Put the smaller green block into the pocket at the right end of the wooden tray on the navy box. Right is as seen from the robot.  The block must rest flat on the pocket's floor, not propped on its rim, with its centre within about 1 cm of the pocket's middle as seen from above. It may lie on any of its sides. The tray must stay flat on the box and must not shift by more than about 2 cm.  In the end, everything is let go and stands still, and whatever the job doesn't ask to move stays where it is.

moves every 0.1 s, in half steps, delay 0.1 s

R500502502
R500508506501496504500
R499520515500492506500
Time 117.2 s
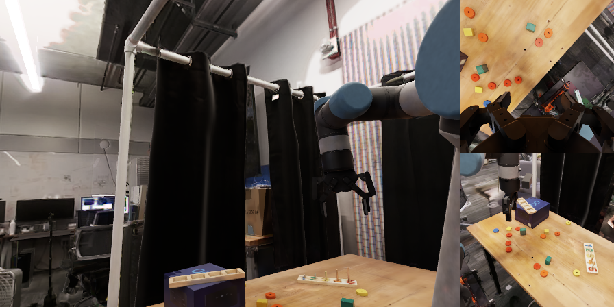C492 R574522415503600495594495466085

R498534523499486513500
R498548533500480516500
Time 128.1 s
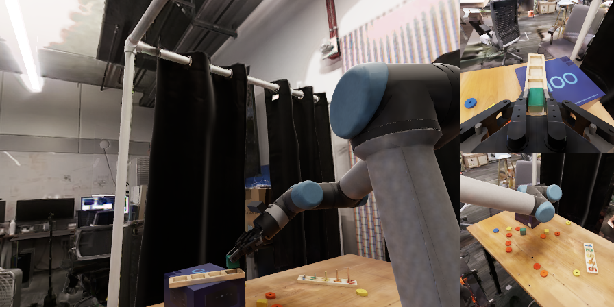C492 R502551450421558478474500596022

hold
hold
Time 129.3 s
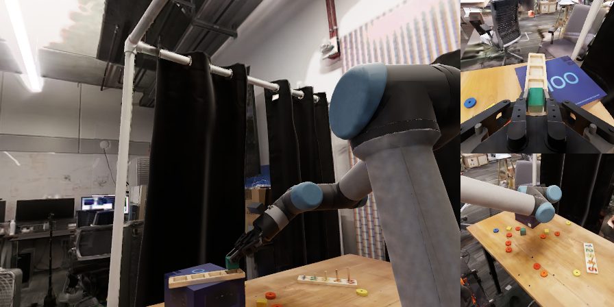C492 R501552450421558478473500596022

R500510500
R500510500
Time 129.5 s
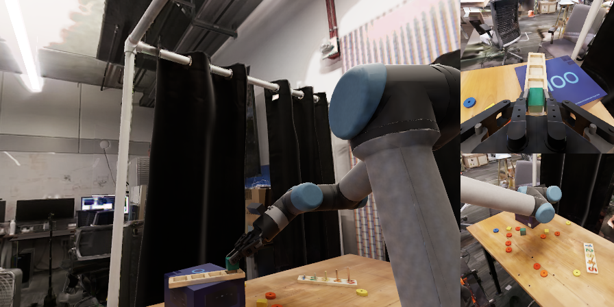C492 R501552450421558478473500596022

R500510500
R500510500
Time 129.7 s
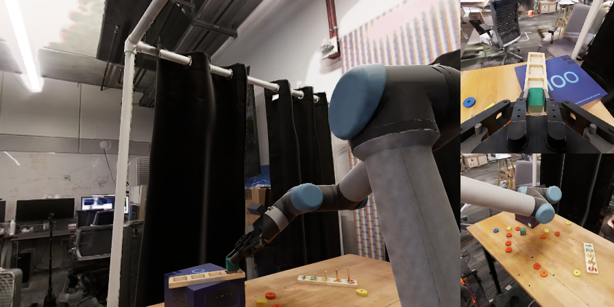C492 R501552450421558478473500596022

R500510500
R500512500
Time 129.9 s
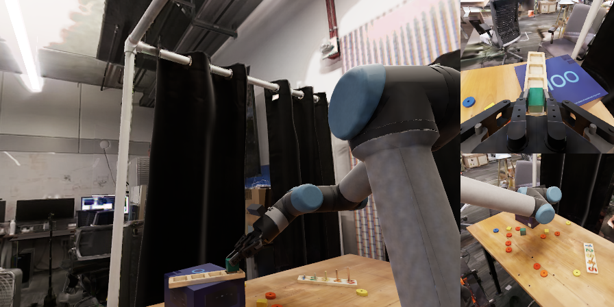C492 R501553450421558478473500596022

R500512500
R500512500
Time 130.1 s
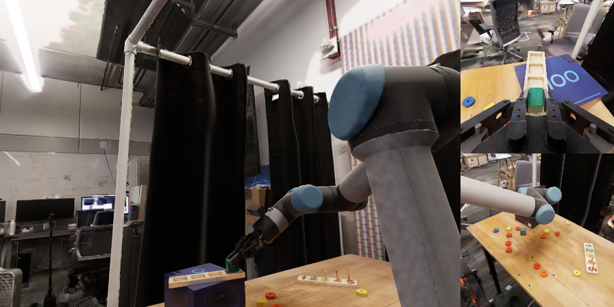C492 R501553450421558478473500596022

R500510498
R500510498
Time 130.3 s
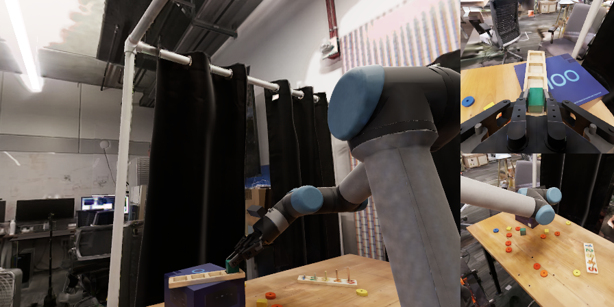C492 R501554450421558478473500596022

R500510498
R500510498
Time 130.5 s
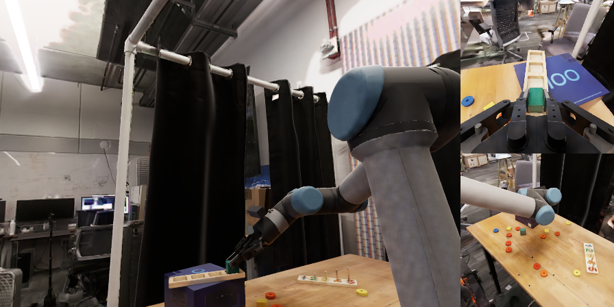C492 R501554450421558478473500596022

R500510498
R500512498
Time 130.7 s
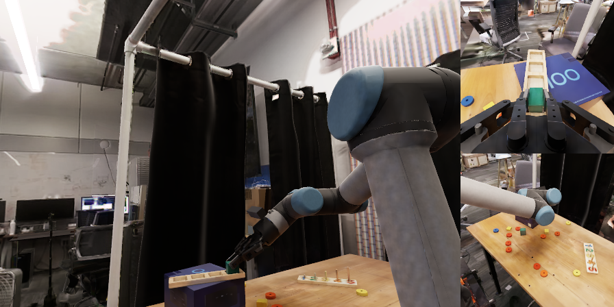C492 R501555450421558478473500596022

R500510498
R500508498
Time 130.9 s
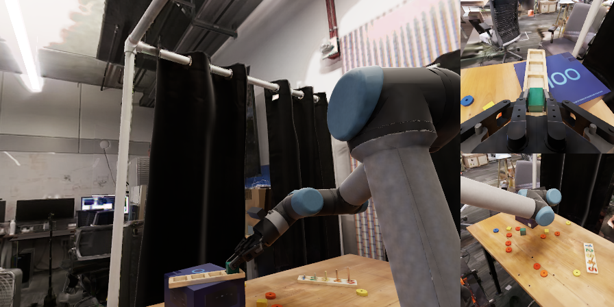C492 R501555450421558478473500596022

R500506500
R500504500
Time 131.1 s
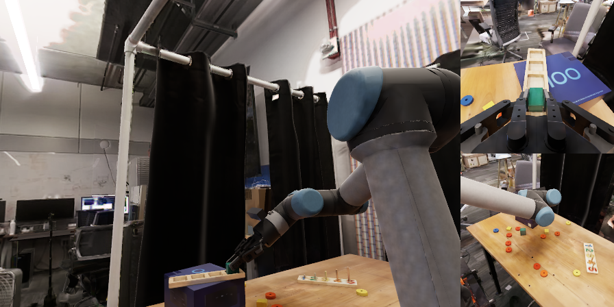C492 R501556450421558478473500596022

hold
R500502500500502500525
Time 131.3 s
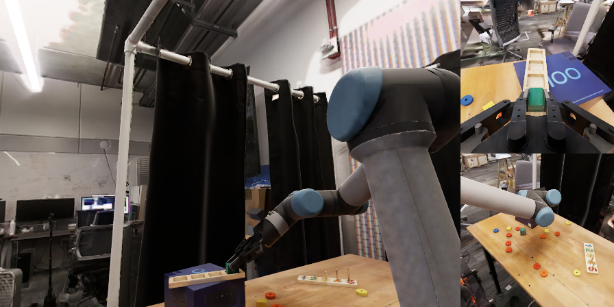C492 R501556450421558478473500596022

R500500500500502500525
R500500500500502500525
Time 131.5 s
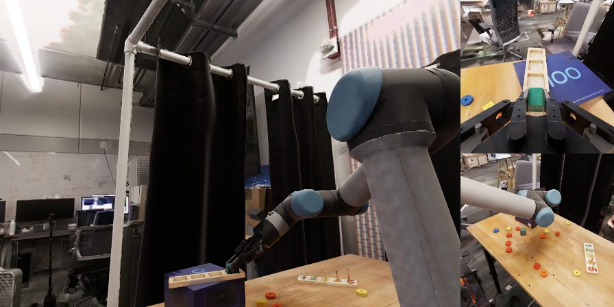C492 R501556450421558478474500596022

R500498500500500500525
R500498498500500500524
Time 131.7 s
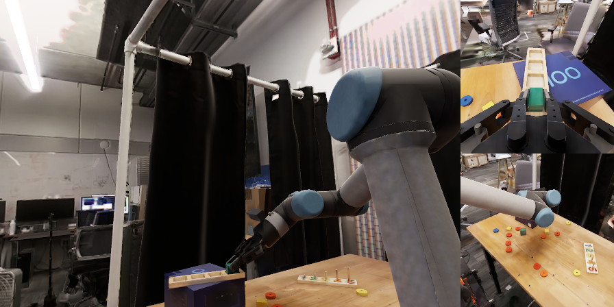C492 R501556450421558479474500597023

R500498500500500500510
hold
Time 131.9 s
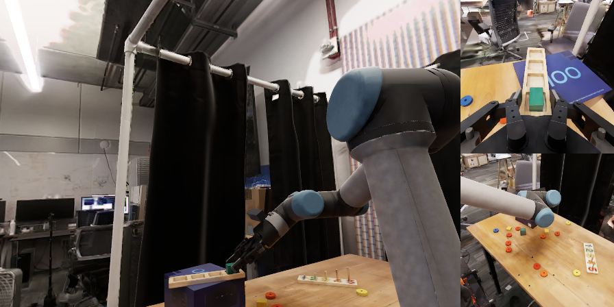C492 R501557450421558479474500597047

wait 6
R509474502
R520450505
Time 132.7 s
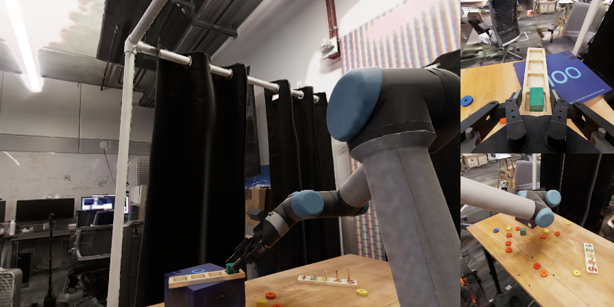C492 R501556450421557479474500597047

R533416508
R544388512
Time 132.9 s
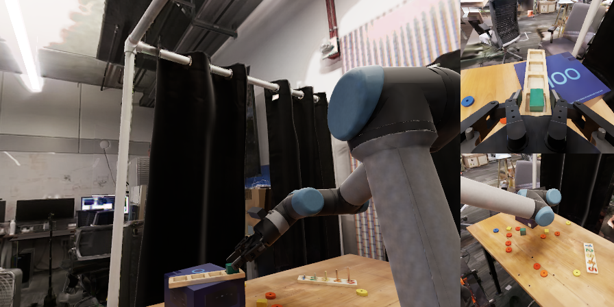C492 R501555450421557479474500597047

R538406511
R529432507
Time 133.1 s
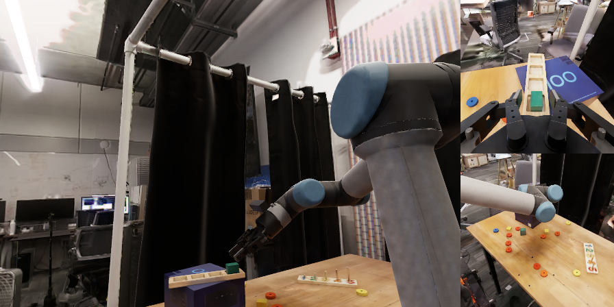C492 R504548451421557478474500597047

R518460506
R509480504
